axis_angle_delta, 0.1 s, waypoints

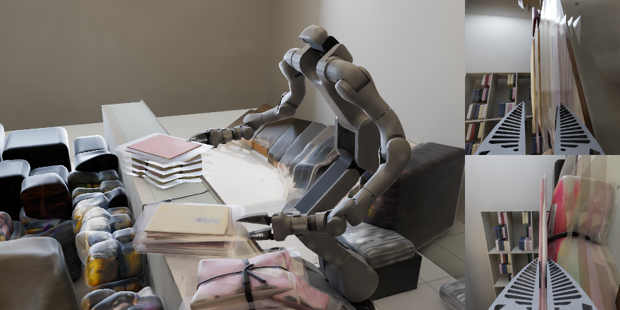R 406 -538 153, 99 17 -1, -1 1 -100, 10. L 428 264 80, 87 -47 -15, -13 7 -99, 59. Camera 987 1682 918, -33 -88 -34, -94 35 0

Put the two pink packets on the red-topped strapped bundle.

right position: 0.1 0.0 -0.6; rotation: -0.48 0.87 0.14 0.9; gripper: 0.0
left position: 0.0 0.0 0.1; rotation: -0.42 0.44 0.79 0.4; gripper: 5.9
